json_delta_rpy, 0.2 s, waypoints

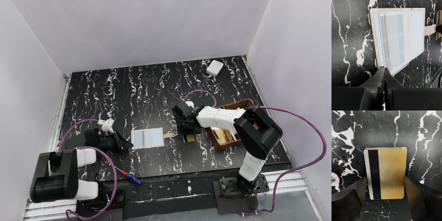R 270 -105 17, 37 2 -93, 8 -100 1, 59. L 241 180 17, 49 -68 -54, -9 -66 75, 0. Camera -143 26 891, 54 -4 -84, -10 -99 -2

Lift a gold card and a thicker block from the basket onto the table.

{"right": {"position": {"x": 0.1, "y": 0.0, "z": 3.5}, "rotation": {"roll": 0.6, "pitch": 0.7, "yaw": 0.6}}, "left": {"position": {"x": -5.6, "y": 3.9, "z": -8.6}, "rotation": {"roll": 1.5, "pitch": 2.0, "yaw": 0.5}}}
